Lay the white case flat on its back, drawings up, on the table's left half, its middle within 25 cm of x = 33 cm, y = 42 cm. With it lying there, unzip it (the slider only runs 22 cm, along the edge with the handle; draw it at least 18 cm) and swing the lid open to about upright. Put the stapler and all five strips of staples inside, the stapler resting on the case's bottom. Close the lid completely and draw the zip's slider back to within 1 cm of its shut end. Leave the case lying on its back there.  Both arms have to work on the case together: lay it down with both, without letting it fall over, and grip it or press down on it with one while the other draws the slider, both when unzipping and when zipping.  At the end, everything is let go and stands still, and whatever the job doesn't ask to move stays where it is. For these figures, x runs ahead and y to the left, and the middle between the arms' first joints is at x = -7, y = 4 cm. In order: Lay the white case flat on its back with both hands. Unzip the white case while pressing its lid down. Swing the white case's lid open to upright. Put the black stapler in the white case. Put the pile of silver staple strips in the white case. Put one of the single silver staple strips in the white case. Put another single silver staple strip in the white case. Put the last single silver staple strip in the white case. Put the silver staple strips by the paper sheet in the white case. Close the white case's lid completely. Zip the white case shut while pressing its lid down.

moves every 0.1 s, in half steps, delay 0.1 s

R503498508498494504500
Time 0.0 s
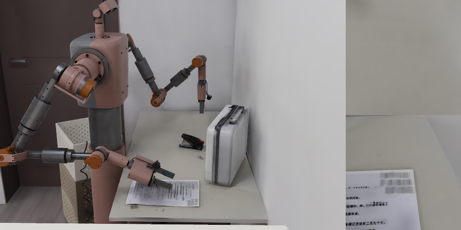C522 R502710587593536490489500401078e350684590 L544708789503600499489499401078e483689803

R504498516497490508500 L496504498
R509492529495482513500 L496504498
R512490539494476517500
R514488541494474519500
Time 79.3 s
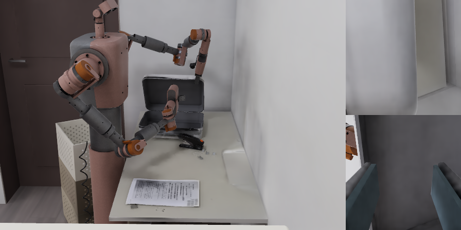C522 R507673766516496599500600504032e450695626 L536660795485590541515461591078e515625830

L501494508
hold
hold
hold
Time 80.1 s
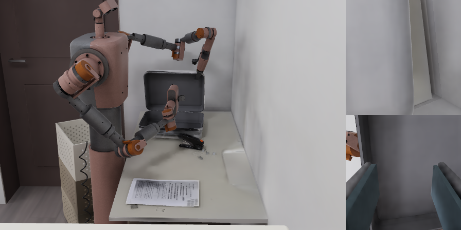C522 R507673766516496599500600504032e450695626 L538659812475585546516457589078e511619840

L498500575511488509500e481482530
L500500516
hold
hold
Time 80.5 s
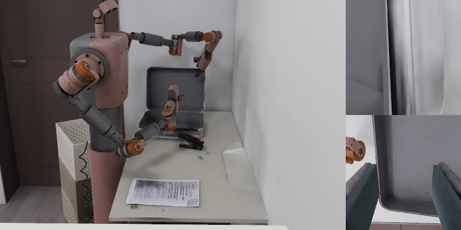C522 R507673766516496599500600504032e450695626 L538660828466580550513451586078e507614847

hold
hold
L500466480e510492483
L500402444e531478451
L500390438e534472442
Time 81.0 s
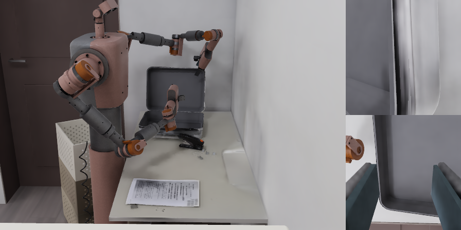C522 R507673766516496599500600504032e450695626 L538657827465579550513451586078e507614846

L501444466e517484468
L501488490
hold
hold
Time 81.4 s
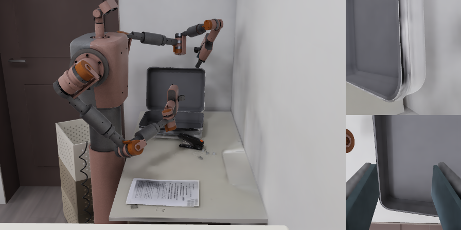C522 R507673766516496599500600504032e450695626 L538643818466580550513451586078e512611838

hold
R499502494498498498500e504500496
R498510482496494496500e505502485
R497520466491490493500e506504475
R497530448485486491500e508504463
R497542428479484490500e509504453
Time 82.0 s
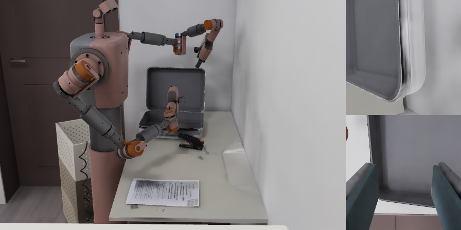C522 R505676762509501600503600499032e451695622 L538643818466580550513451586078e512611838

R499552410475482488500e510504445
R501562393471482489500e510504439
R504570377467482491500e509502435
R504576365463484494500e507500433
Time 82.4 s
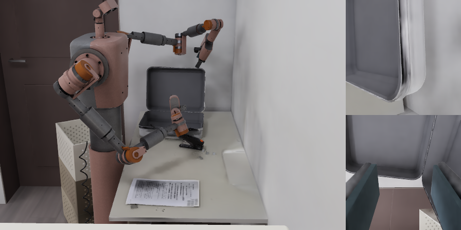C522 R504688742495521598512597480032e453696611 L538643818466580550513451586078e512611838

R509574354461486494500e505498435
R509570350459488496500e506496437
R509562352462492500500e504494441
R508550362466494499500e503494447
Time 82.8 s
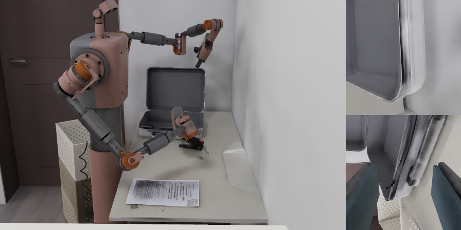C522 R504704712486548587518587455032e455696598 L538643818466580550513451586078e512611838

R506538383470498501500e502494458
R505526411476498500500e501494468
R503514445486498499500e500496482
R502506480e499500492
